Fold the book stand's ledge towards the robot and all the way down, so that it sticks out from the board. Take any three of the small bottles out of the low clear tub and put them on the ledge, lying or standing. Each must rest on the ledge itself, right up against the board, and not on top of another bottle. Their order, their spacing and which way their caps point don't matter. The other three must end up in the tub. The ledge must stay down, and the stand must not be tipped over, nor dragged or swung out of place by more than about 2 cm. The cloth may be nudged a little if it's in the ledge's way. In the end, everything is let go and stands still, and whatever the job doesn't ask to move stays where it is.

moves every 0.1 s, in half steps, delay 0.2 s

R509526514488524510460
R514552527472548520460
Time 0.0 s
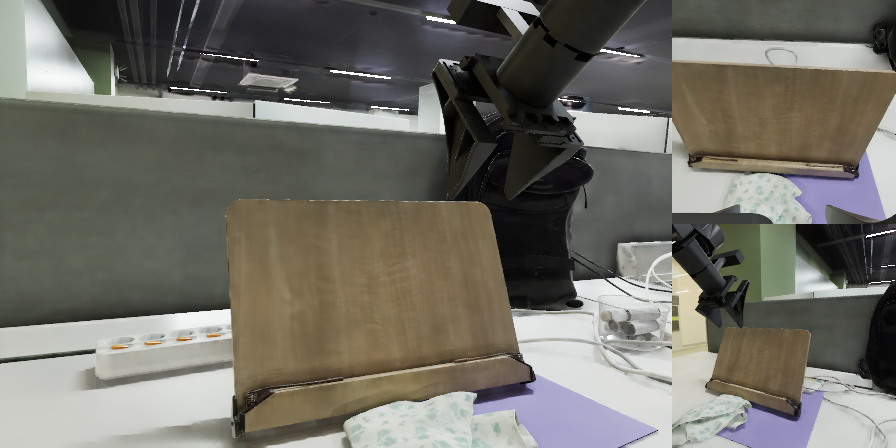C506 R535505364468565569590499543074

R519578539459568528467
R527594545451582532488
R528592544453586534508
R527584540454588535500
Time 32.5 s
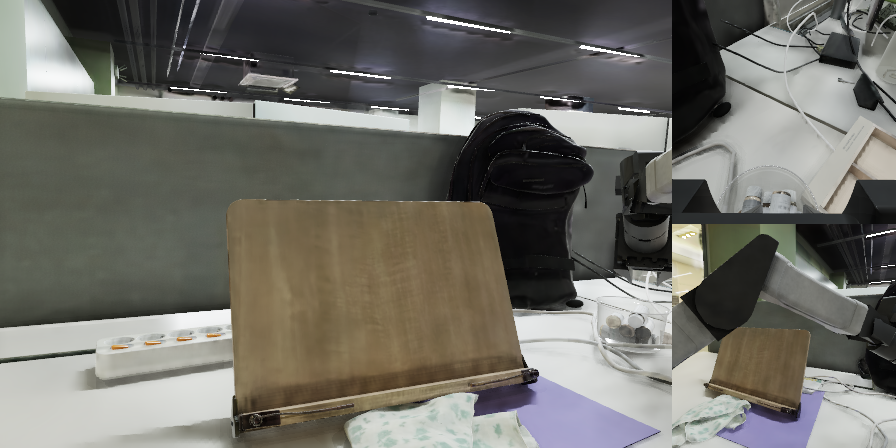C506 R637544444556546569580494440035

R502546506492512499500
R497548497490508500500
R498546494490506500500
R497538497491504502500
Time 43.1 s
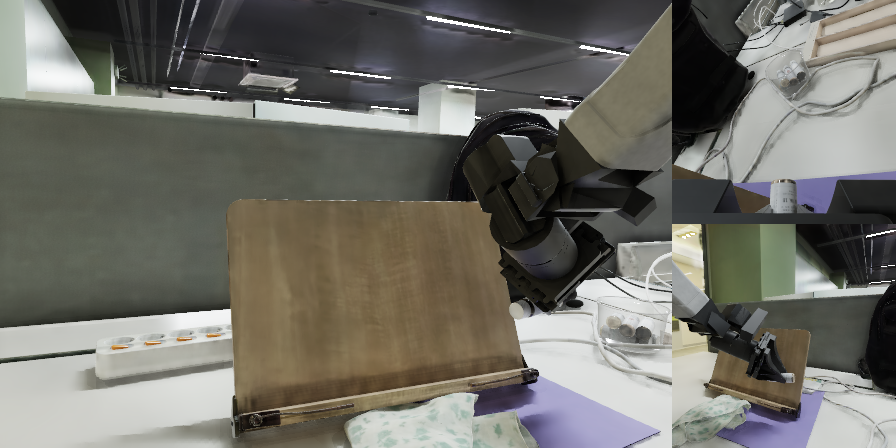C506 R557544385562540567543554428020

R465558511515524509490
R479554522512520506490
R486540524511514504490
R490526526510510502490
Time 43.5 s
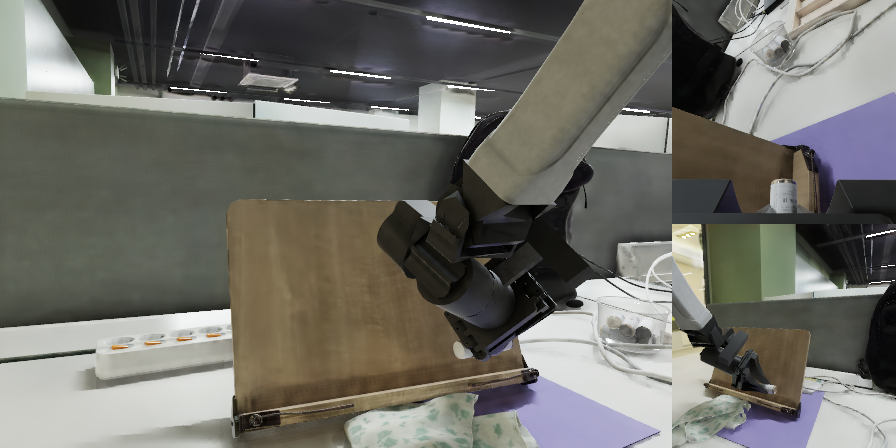C506 R549555385566541563535557426020

R492516522508506501490
R493510523508504501490
R495508517506502501490
R497506513
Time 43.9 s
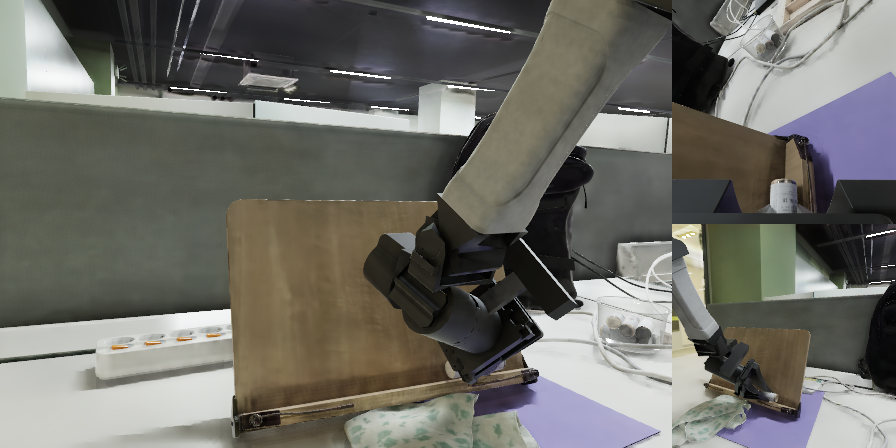C506 R548560388568539562532560426020

R498504510
R498504507
R499502506
R499502506
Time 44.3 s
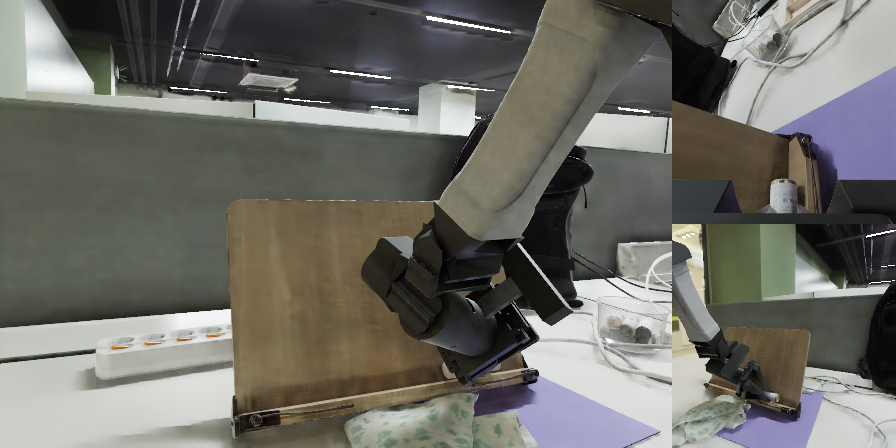C506 R548560388568539562532561427020

R499502506
R498502504
hold
hold
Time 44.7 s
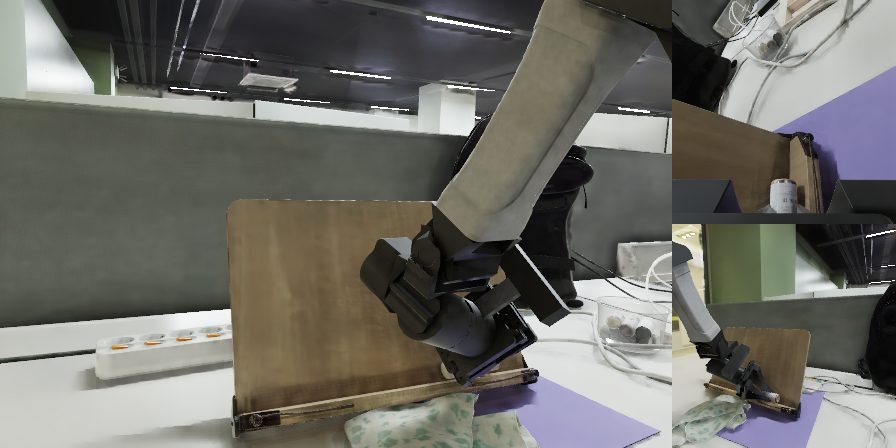C506 R547561389568538562532561427020

hold
hold
R500500500500500500514
R500500500500500500511
R500500500501500502509
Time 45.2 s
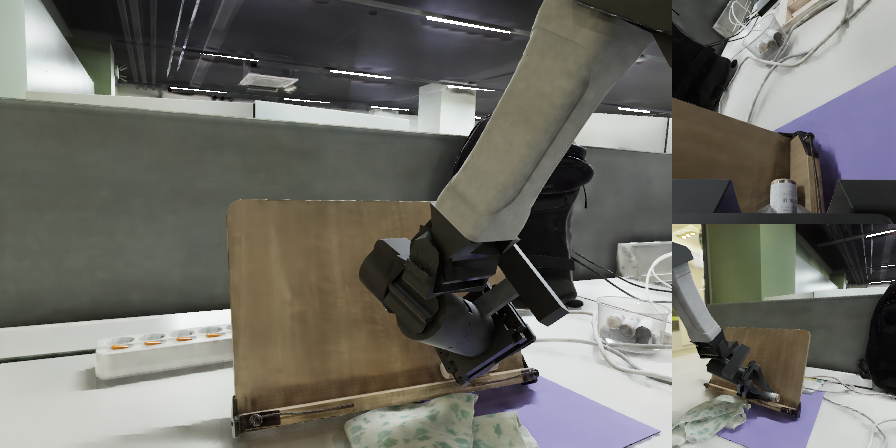C506 R547561389568538562532561427021

R502504496
R502504496
R502504496
R500504497
